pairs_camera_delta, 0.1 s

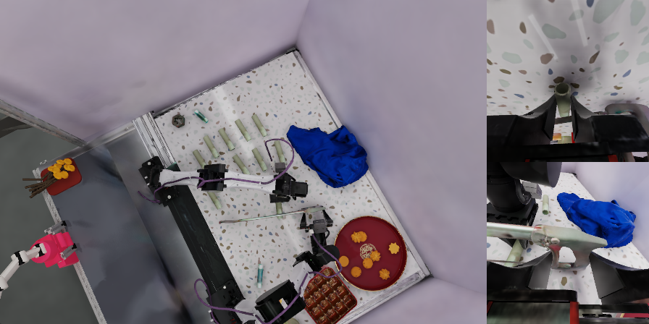R 279 191 1323, -10 -95 29, 97 -15 -17, 70. L 147 158 1408, 2 16 99, 100 -9 -1, 25. Camera 1434, 0 -16 -99

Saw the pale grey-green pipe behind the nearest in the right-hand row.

R: position x=+16 y=+4 z=+0 rotation rx=-0.5 ry=+3.8 rz=+1.1 grip=-40 | L: position x=-1 y=-1 z=+3 rotation rx=+0.2 ry=-0.3 rz=-0.1 grip=-25
